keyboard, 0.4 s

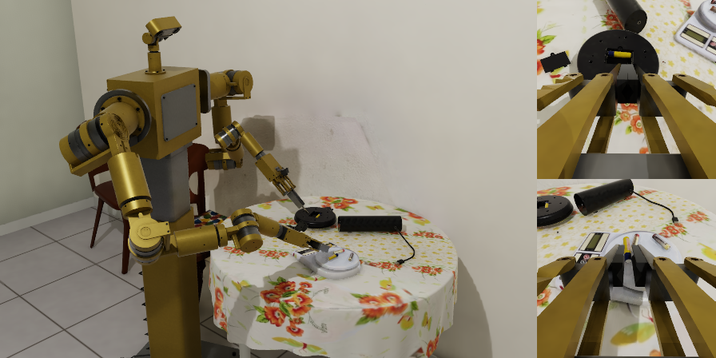R 171 801 1564, 65 52 56, 66 -1 -75, 10. L 118 800 1921, 63 69 -34, -40 -8 -91, 0. Camera 875, 0 34 94, 100 0 0

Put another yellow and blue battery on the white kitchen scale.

R> a3 f15 s3 x5 L> x1
